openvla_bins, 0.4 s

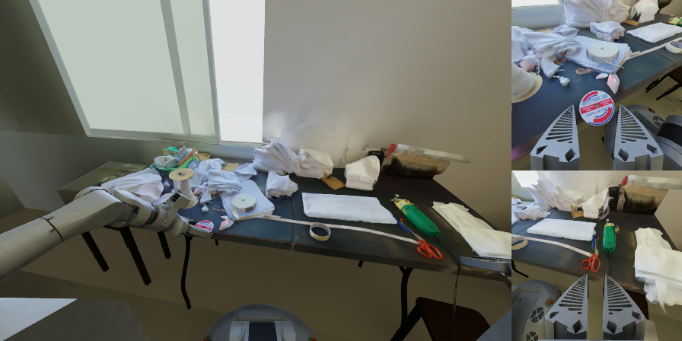R 668 276 576, -5 30 95, 100 -3 6, 37. L -225 241 775, 41 42 81, 78 29 -55, 98. Base. Camera 592, 0 -89 -46

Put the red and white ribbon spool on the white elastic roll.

128 128 128 128 128 128 77 129 128 130 128 128 127 177 128 128 128
